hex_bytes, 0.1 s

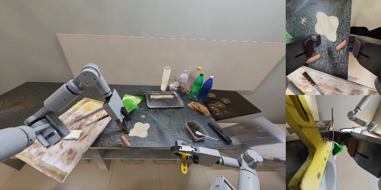R 217 696 307, -98 -1 18, 2 -100 7, 10. L -88 614 442, 34 94 0, 0 0 -100, 102. Base. Camera 724, 2 60 80, 100 -4 0

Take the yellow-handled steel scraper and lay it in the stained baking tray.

800807804800800800E70800800800800800800026800800800
